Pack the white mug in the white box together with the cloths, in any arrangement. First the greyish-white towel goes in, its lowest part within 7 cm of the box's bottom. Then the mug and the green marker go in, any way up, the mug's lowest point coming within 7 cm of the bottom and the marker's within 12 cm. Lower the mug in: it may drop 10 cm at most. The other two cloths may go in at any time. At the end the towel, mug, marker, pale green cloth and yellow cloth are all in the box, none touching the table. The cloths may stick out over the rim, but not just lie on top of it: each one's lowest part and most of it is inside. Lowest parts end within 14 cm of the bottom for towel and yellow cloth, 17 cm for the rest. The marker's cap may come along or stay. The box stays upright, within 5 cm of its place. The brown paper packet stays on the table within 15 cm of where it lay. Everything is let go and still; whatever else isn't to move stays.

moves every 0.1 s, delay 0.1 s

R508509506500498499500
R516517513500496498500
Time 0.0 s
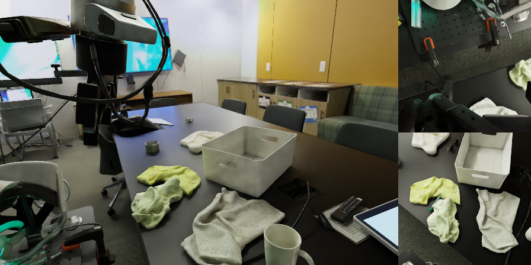C517 R449530342474596509488488598089e353444303

R525526520501494497500
R530532524501492496500
R533535526501492497500
R526528522501493498500
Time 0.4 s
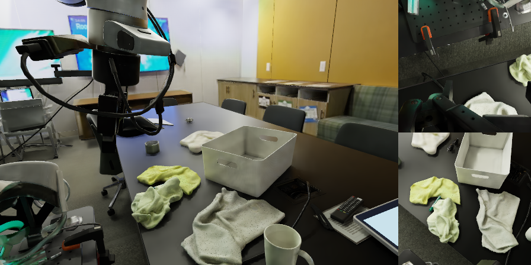C517 R456537347477597507482488598089e360440304

R527528523501493498500
R529527525502493497500
R533528528502492496500
R528522524502494497500
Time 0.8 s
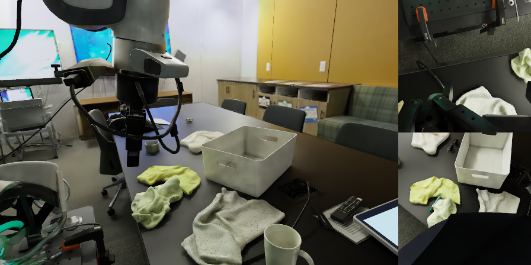C517 R462545352479598506476489596089e370436307

R530523525501493497500
R532524526502493497500
R535527529502492497500
R530523525502494498500
